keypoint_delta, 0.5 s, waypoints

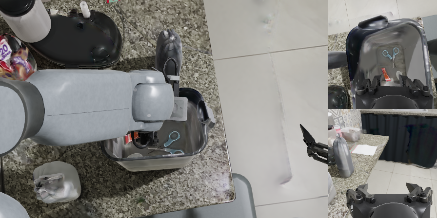R 331 1094 243, -33 54 77, 92 -2 40, 89. L -24 1110 223, 6 100 5, -3 5 -100, 41. Camera 1337, 0 97 23, 100 0 0

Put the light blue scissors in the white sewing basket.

L512705500501499492500500501
